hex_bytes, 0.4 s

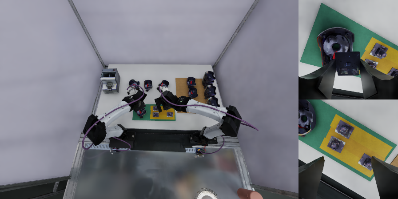R 74 823 386, -37 77 51, 88 12 46, 86. L -98 872 402, 1 87 49, 87 -25 43, 40. Camera 966, -3 88 47, 100 3 0

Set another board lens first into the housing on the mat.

8017EF7FC80B7FF7F301F7857F18F490878087BAF5
